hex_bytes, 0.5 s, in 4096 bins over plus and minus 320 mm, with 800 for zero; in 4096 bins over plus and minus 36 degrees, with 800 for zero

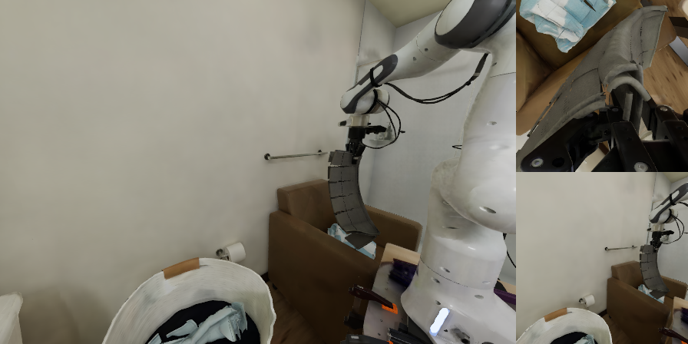R 484 133 853, 0 100 0, 2 0 -100, 23. Camera 446, 0 22 98, 100 -1 0

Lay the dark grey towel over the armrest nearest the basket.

77385893C7E78077FAFFF
